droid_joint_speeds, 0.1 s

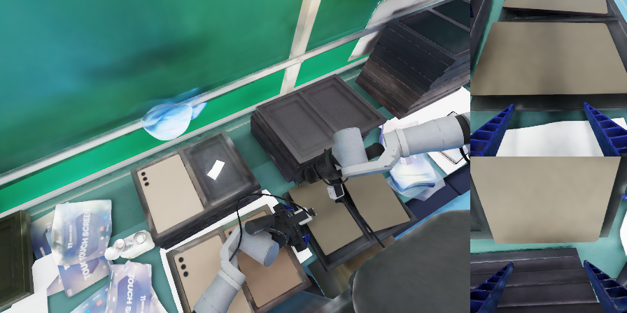R joints -73 -77 93 -115 118 -51 -19, 349 -279 75, 13 -1 -99, 4 100 0, 102. L joints -29 17 -55 -93 52 47 130, 224 -169 35, -3 -77 -63, -100 5 -1, 101. Camera 195 115 868, 40 -21 -89, -47 -88 0

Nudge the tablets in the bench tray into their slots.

[0.00, 0.01, -0.01, -0.02, 0.01, -0.01, 0.01, 0.02, -0.01, 0.00, 0.00, -0.01, -0.01, 0.01, -0.02, 0.02]
